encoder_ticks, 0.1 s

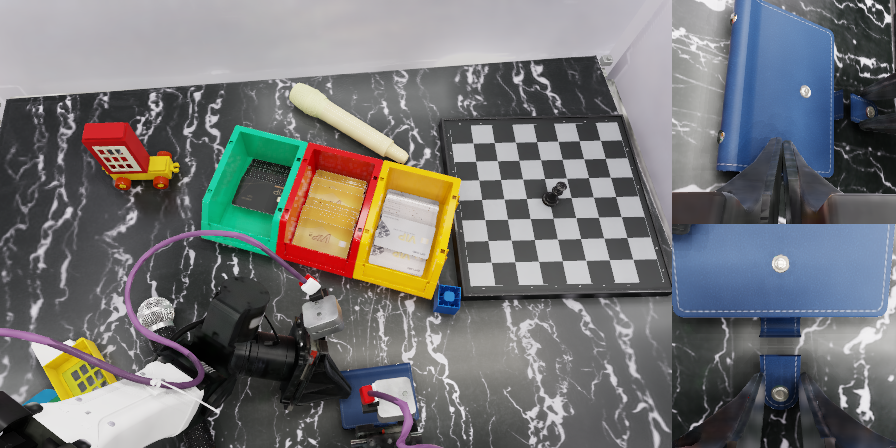R joints 78 89 43 -35 35 71, 124 -67 22, 59 1 -81, 5 -100 3, 20. L joints -36 108 42 24 57 1, 209 -18 33, -16 -92 -37, -83 -8 55, 0. Camera 133 -8 753, 40 -2 -91, -7 -100 -1
2937,3057,2542,1646,2445,2861,20,1638,3275,2524,2319,2693,2060,0

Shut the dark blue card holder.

2937,3054,2541,1653,2450,2860,18,1642,3318,2524,2362,2715,2057,0
